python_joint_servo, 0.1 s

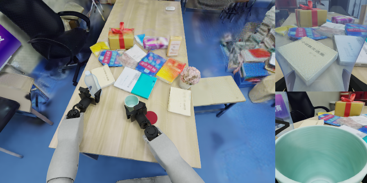R joints 8 -3 27 88 0 6 -2, 547 61 94, 90 43 -9, 43 -90 0, 74. L joints 5 17 -1 -70 14 -10 31, 681 283 85, 89 -44 -9, -44 -90 0, 69. Torso joints -245. Base. Head -5 56. Camera 164 55 799, 55 -5 -83, -9 -100 0
right.servo_j([0.137, -0.057, 0.465, 1.535, 0.006, 0.098, -0.027])
right.gripper.move(0.074)
left.servo_j([0.085, 0.289, -0.013, -1.217, 0.248, -0.178, 0.534])
left.gripper.move(0.069)
torso.move(-0.245)
base.move(0.000, 0.000, 0.000)
head.move(-0.088, 0.984)

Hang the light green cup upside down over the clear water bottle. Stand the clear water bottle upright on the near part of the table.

right.servo_j([0.141, -0.077, 0.474, 1.629, 0.022, 0.018, -0.034])
right.gripper.move(0.033)
left.servo_j([0.032, 0.293, -0.013, -1.300, 0.249, -0.154, 0.538])
left.gripper.move(0.029)
base.move(0.000, 0.000, -0.001)
